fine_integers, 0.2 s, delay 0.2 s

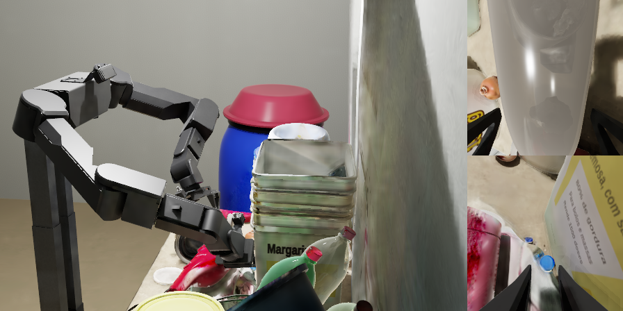R 585 -190 70, 25 66 -70, 96 -12 23, 30. L 378 65 66, 49 -29 -83, -87 -5 -49, 99. Camera 956 -1675 882, -25 91 -31, 96 27 0
58515,-18955,6963,-18904,-18316,-9979,3044,37789,6503,6578,-19943,20544,-8561,9889

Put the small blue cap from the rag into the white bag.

59016,-17819,6060,-18816,-18324,-9988,3040,38880,6419,5029,-19959,20480,-8406,9889
